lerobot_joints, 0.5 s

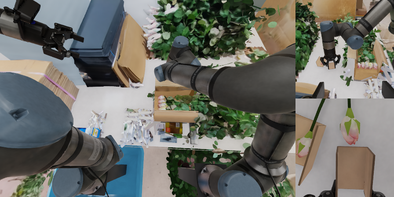R joints -61 -122 -98 -48 98 -258, 600 -84 21, -4 14 -99, -96 -28 0, 44. L joints -48 -91 -85 -140 46 146, 460 288 418, 7 -86 -50, -100 -9 1, 88. Camera 69 2 761, 46 4 -89, 5 -100 -3
{"right_j1.pos": -61.2, "right_j2.pos": -122.2, "right_j3.pos": -98.2, "right_j4.pos": -48.0, "right_j5.pos": 98.4, "right_j6.pos": -257.8, "right_grip.pos": 51, "left_j1.pos": -48.1, "left_j2.pos": -91.5, "left_j3.pos": -85.2, "left_j4.pos": -139.6, "left_j5.pos": 46.2, "left_j6.pos": 145.5, "left_grip.pos": 100}

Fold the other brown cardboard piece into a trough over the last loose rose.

{"right_j1.pos": -63.5, "right_j2.pos": -122.3, "right_j3.pos": -97.8, "right_j4.pos": -49.0, "right_j5.pos": 98.5, "right_j6.pos": -262.9, "right_grip.pos": 39, "left_j1.pos": -48.1, "left_j2.pos": -91.5, "left_j3.pos": -85.2, "left_j4.pos": -139.6, "left_j5.pos": 46.2, "left_j6.pos": 145.5, "left_grip.pos": 100}
